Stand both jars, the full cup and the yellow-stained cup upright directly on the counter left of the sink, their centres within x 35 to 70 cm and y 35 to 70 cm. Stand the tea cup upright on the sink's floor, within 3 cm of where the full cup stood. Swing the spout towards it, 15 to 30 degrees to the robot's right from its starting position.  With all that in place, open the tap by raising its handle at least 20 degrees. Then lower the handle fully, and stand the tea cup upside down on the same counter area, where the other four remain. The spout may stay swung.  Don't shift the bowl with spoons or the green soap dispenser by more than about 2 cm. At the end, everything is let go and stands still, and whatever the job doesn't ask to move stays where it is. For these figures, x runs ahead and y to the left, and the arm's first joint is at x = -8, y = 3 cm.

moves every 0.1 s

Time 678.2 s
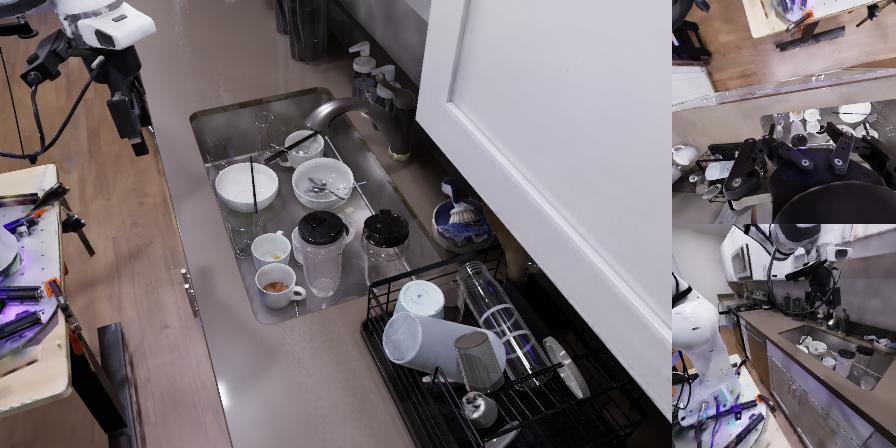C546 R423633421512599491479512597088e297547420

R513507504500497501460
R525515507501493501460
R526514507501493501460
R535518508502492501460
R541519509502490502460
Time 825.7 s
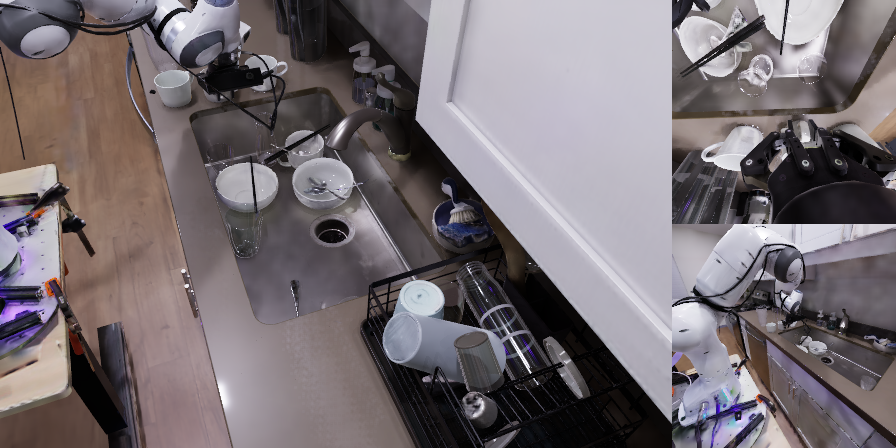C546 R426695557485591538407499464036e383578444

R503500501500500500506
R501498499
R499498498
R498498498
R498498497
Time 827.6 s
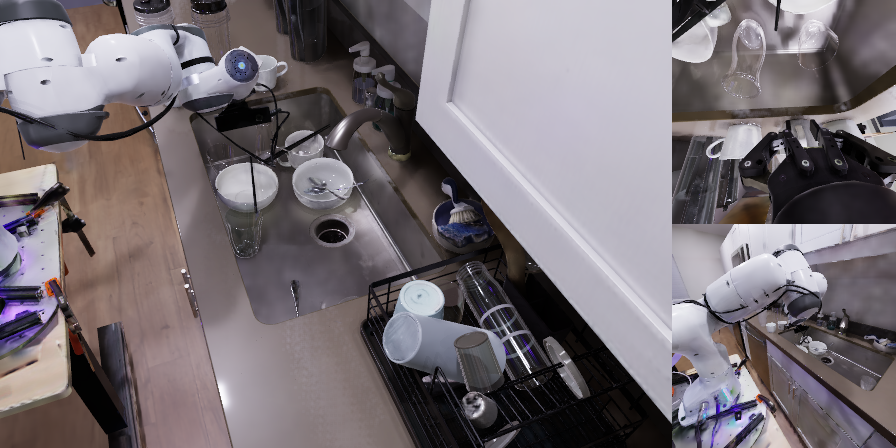C546 R424697555469564570408497462039e395603418

R503484513533503510500
R505483512534504510500
R507481511534504510500
R509481510534503511500
R511479508534503511500e490576479
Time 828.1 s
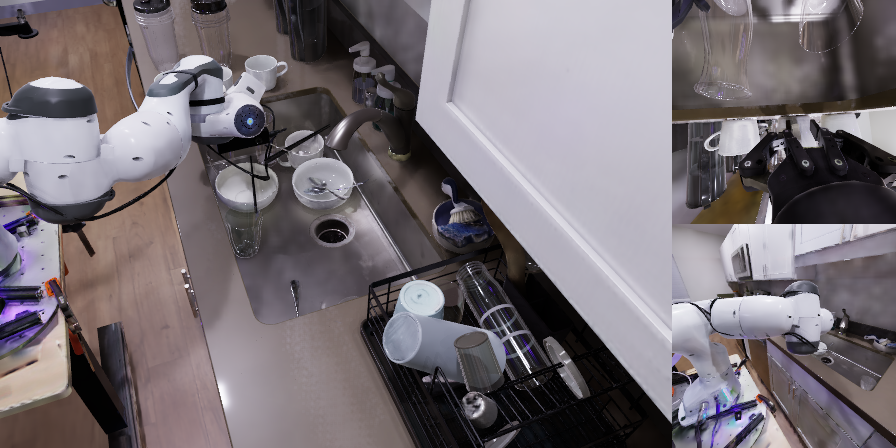C546 R422697557463536586408497461039e396627406

R513479507533504510500e489566486
R514479506531504509500
R514480505526504507500
R515480504522504505500
R515481502516504503500e495519500
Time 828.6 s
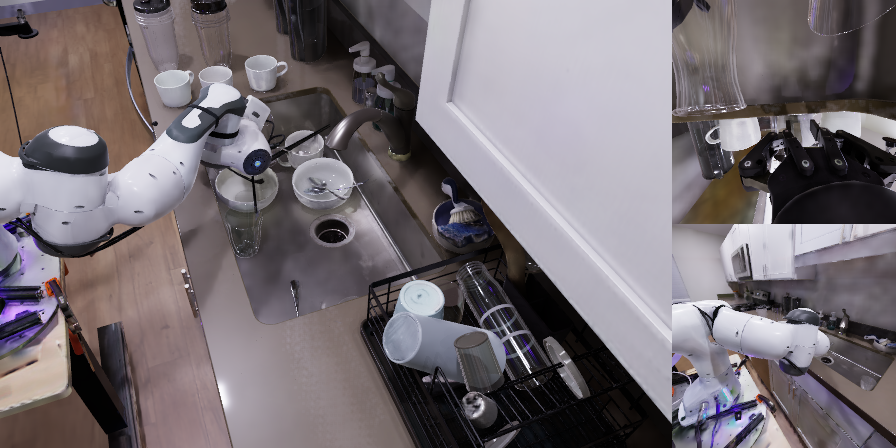C546 R422696559461509592408497461039e394644404

R515481500512504502500e498508499
R514482499508503500500
R512484499506503499500
R511486499505502499462
R508489499504502500462
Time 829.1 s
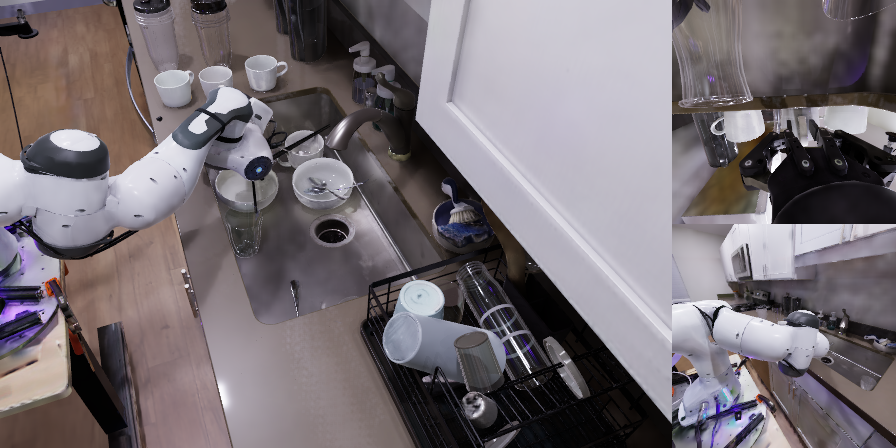C546 R424693559463502593407499463031e393645404

R505494498503501500465
R502497498502501500475
R501499498501500500485
R500499499501500500488
R499499499500500500488
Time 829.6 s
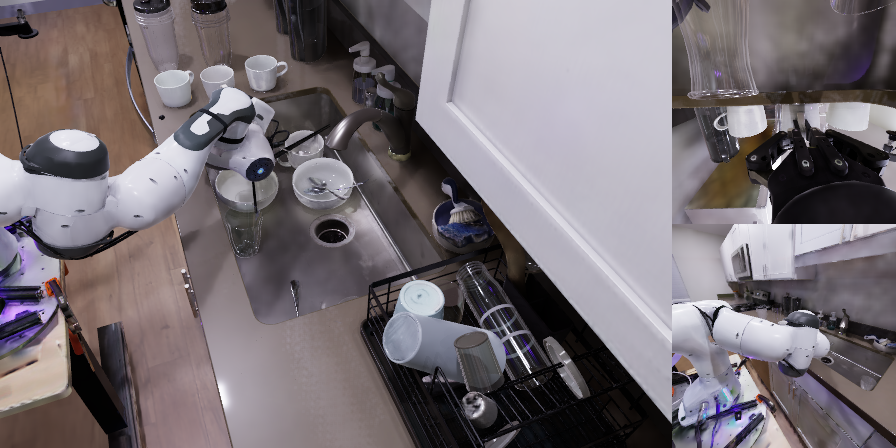C546 R425692559464500593407500464013e393645404

R499499500500500500488
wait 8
R499490499
R500480498
R504473487
R509471476e502461483
R513474464e501452479
R513477456497499500490
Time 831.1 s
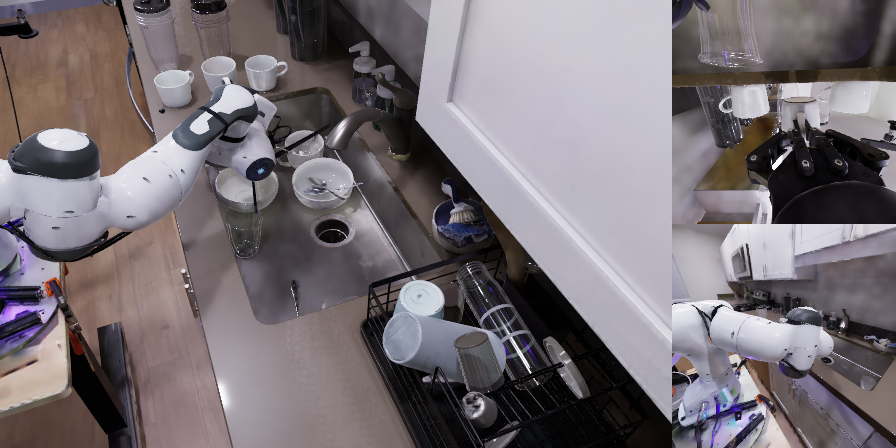C546 R428684555466496594406500466013e393642400

R508486463495498499490
R504491467495497498490e500455487
R502493472496497499490e500458491
R499497481488497520490
R498499489480497541490
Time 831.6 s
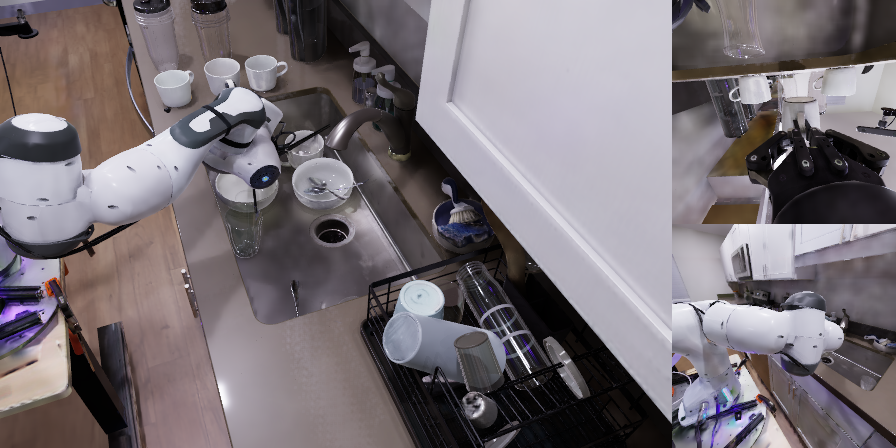C546 R433678542467495594407489466013e392630394

R497501494474496557490
R496502498471495564490
R497501501469494567490
R498500501468494569490
R501499501468495570490
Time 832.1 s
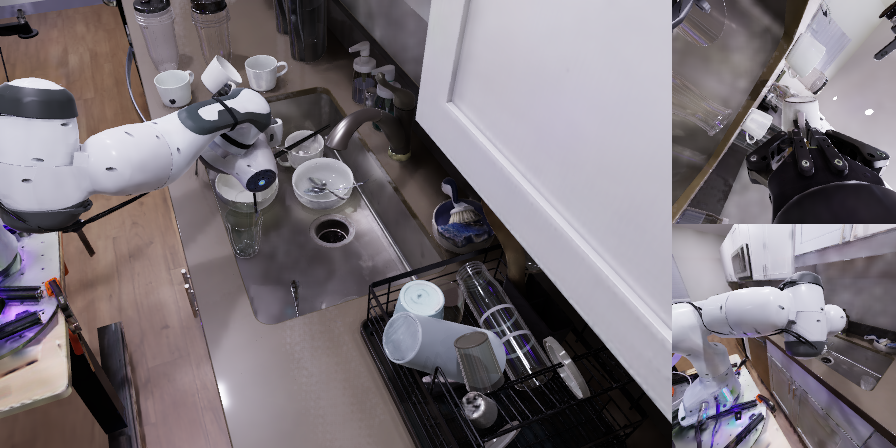C546 R431679541466495594451416478013e393619398

R503498501468495570490
R504498500469495570490
R504497501469495570490
R504497501469496570490e501457536
R504496501469496570490e500459536
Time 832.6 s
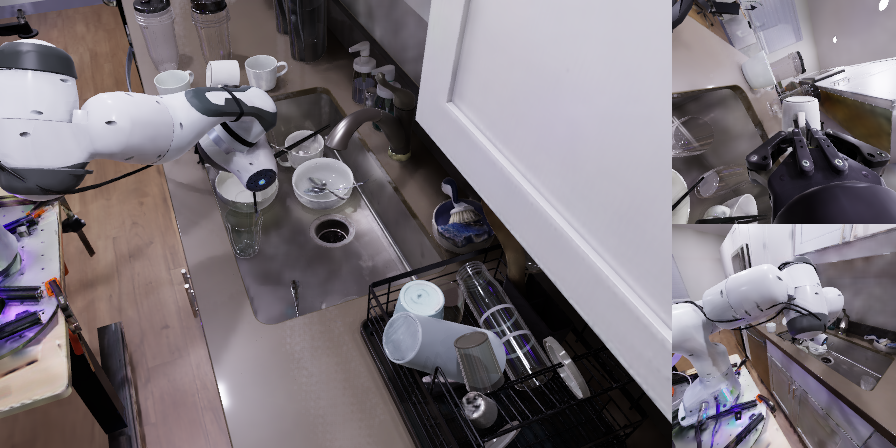C546 R431680541466496594539409510013e394609405

R504495502469496570490
R504493502470496570490
R504492502470496571490
R504493502470496571490
R499500514478497550490
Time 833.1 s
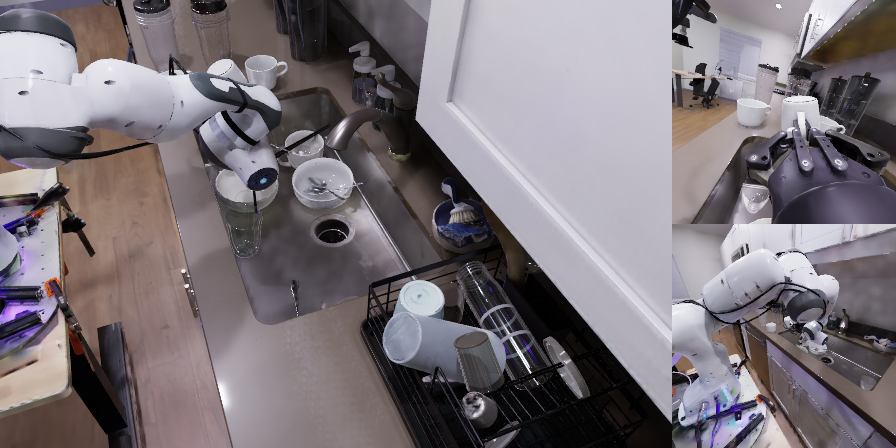C546 R431680541466497594592479533013e395602413

R494507527486497529490
R489513538492498515490
R488518544494498508490
R492519542496499505490
R497521536497500504490
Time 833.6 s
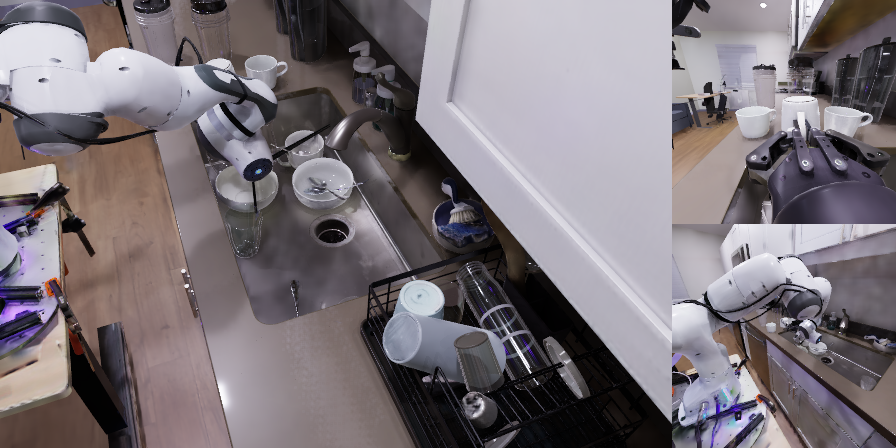C546 R425685552463499593593497537013e396603421

R502521529497501503490e506517526
R506519522498501502490e504515522
R508518516
R508516513
R508514511
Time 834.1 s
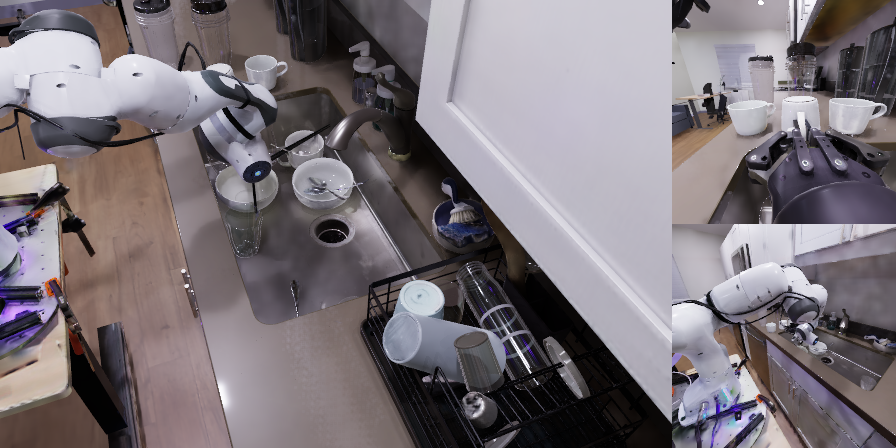C546 R423692557463499593593500537013e398608426

R507510510
R507510509
R506510508
R506511508
R505511508
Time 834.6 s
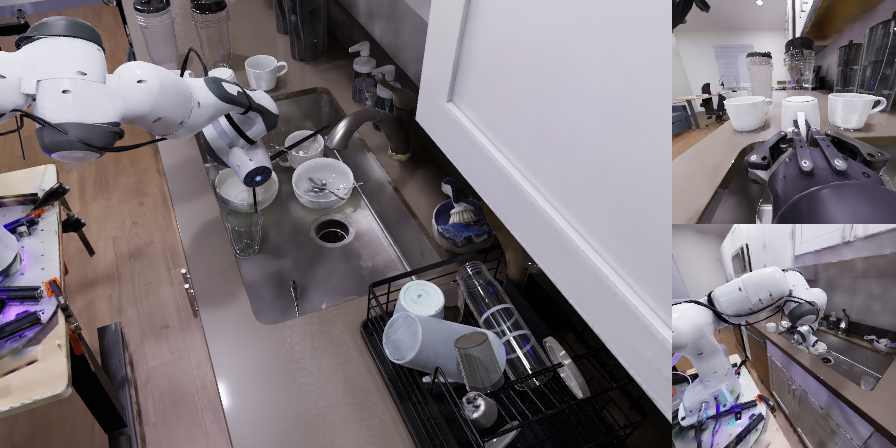C546 R424695557464498593593500536013e398611427

R505511508
R504511507
R504510507
R503510506
R503510506
R503510506
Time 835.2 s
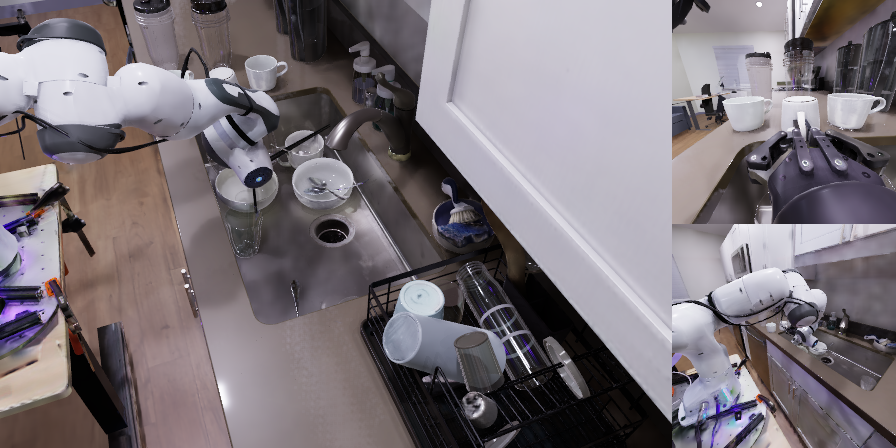C546 R424695558464498593593500536013e398612427

R503510506
R503510505
R502510504
R501510502
R501510501
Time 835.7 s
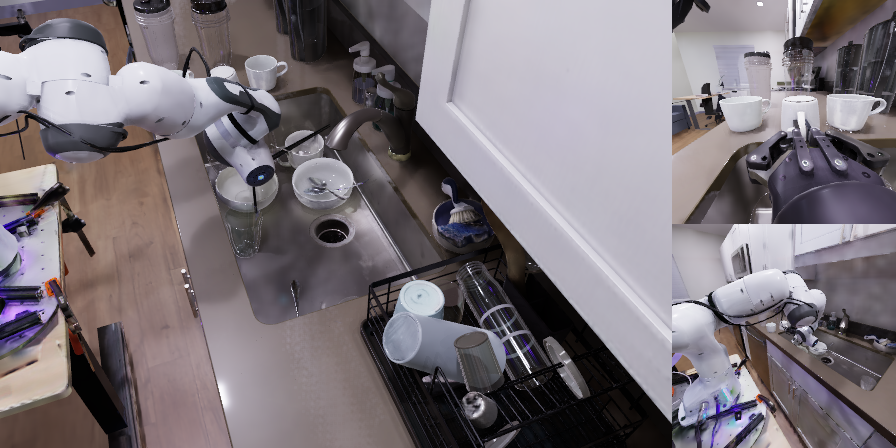C546 R425695559464498593593499536013e398612428

R501510500
R500510500
R500510499
R500510499497500501490
R500510499497500501530
R500510499497500501530
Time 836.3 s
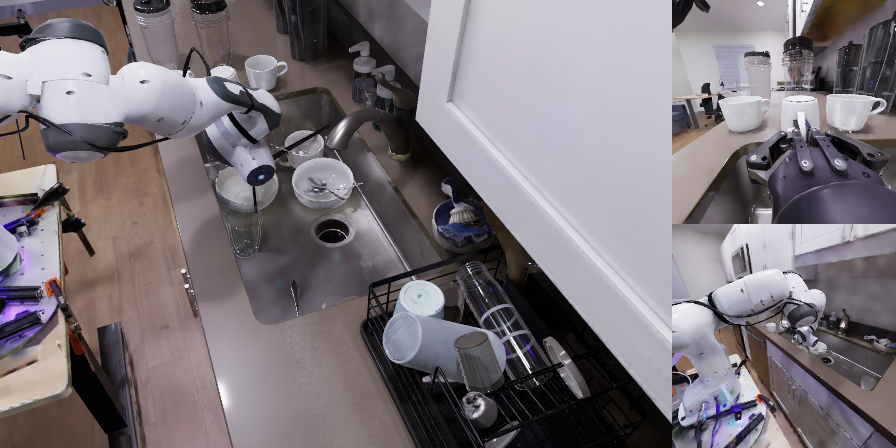C546 R425695559464498593593499536018e399613429

R500510499497500501529
R501509499497500501519
R501503501498500501510
R501498502
R501496501
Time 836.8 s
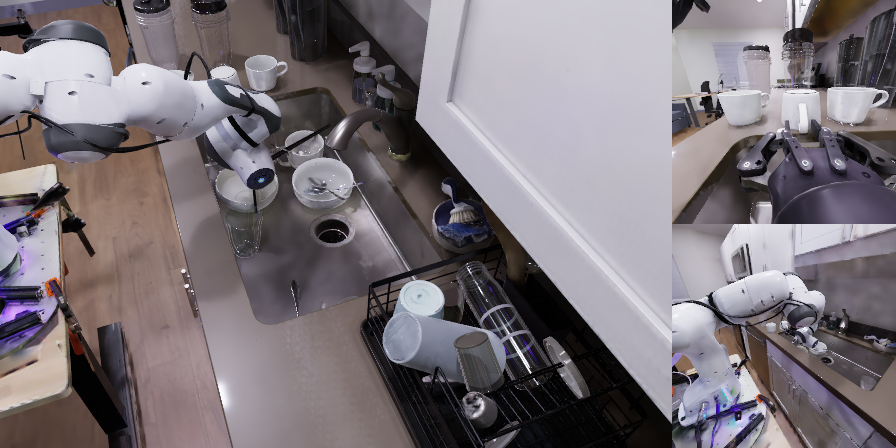C546 R425698559464500593593500536042e399614430

R500495501
R500496500
R499496500
R499497500
R499497499
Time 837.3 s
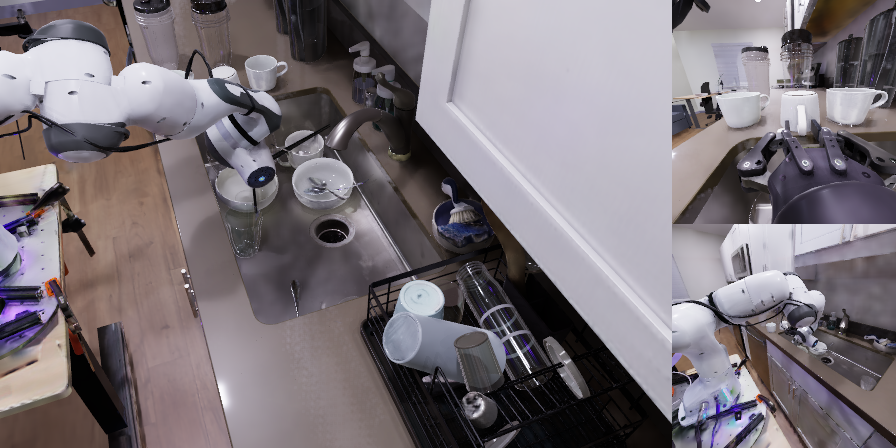C546 R426698560464499593593501536042e399613429

R502497489
R506497479
R509495469
R510493463
R505481461
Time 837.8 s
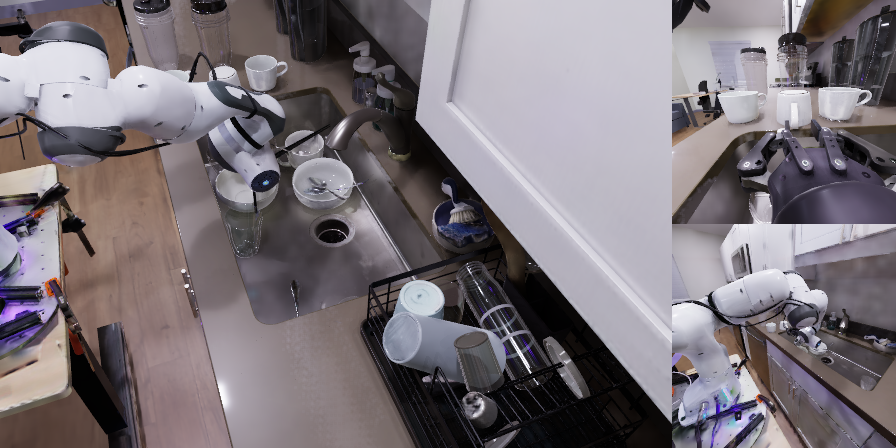C546 R430697554466501594594500534042e398612426

R500470461
R495459462
R492452463
R490453468
R488457472
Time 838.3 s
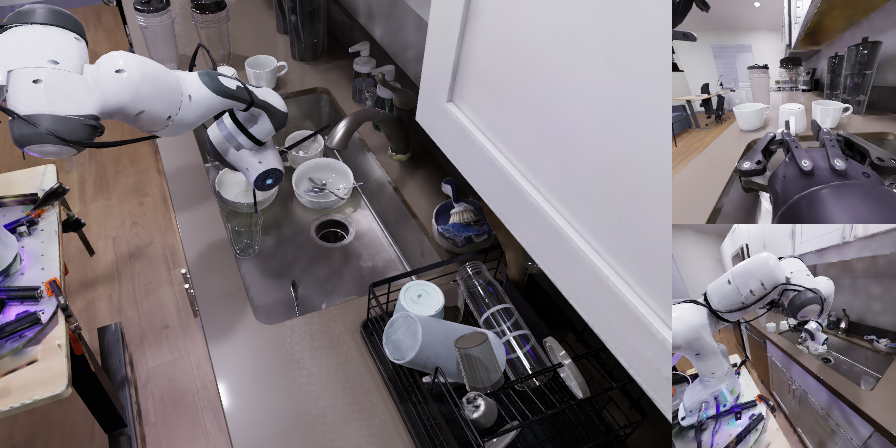C546 R434684543465500594594500535042e396602419

R487471480
R487482486
R488490491
R489493494
R491493495
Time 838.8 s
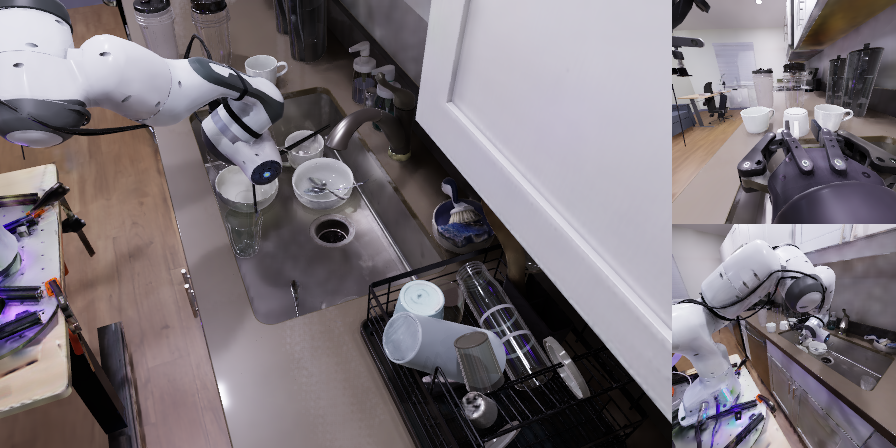C546 R432680540464502593593501536042e393596417

R493493495
R496493495
R498494496
R499496498
R500498500
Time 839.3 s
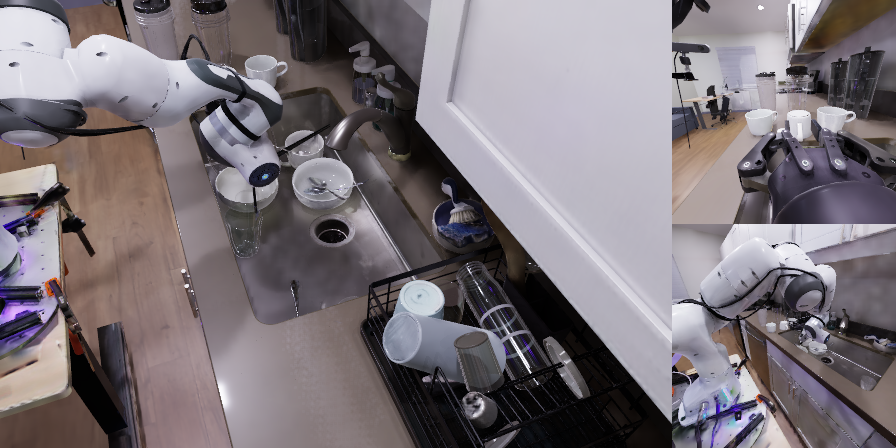C546 R431678538463500593593502537042e393595416

hold
hold
hold
hold
hold
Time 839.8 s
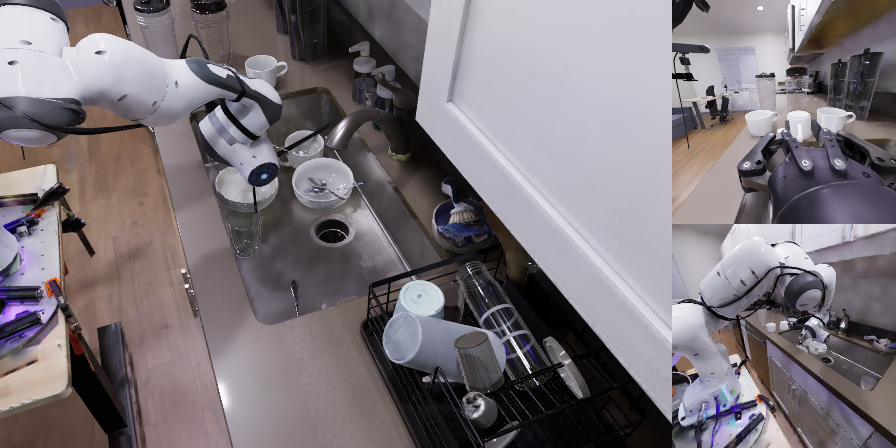C546 R430678538464500593593501536042e393595416

hold
hold
hold
hold
hold
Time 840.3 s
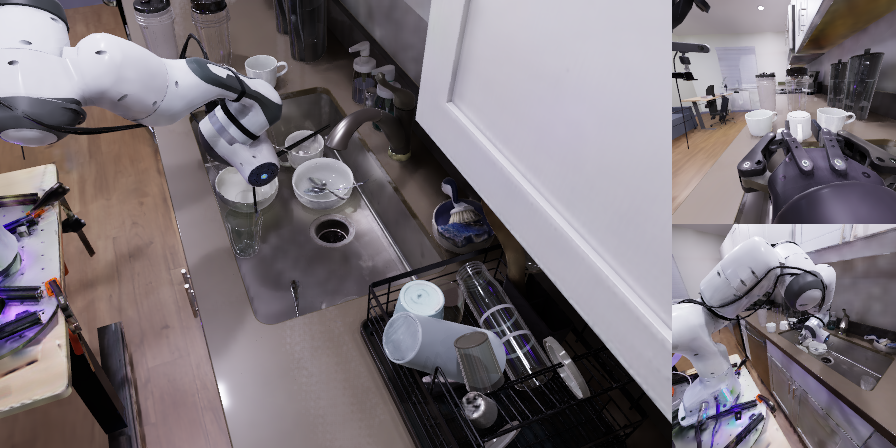C546 R430678538464500593593501536042e393595416

hold
hold
hold
hold
hold
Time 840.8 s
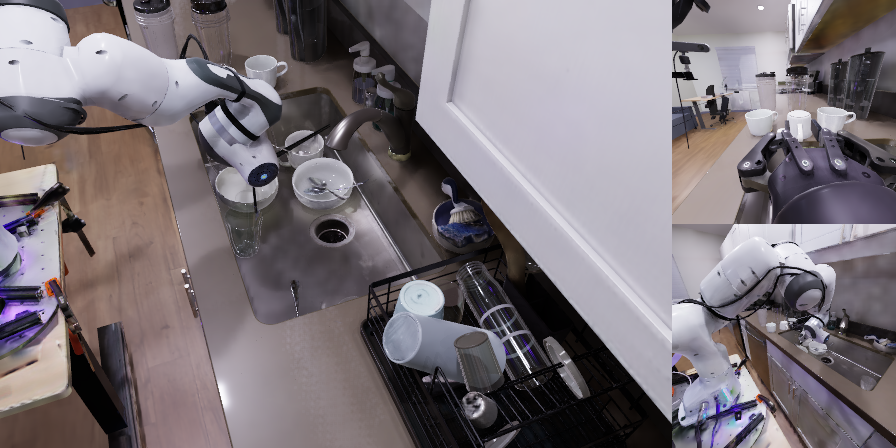C546 R430678538463500593593501537042e393595416

done
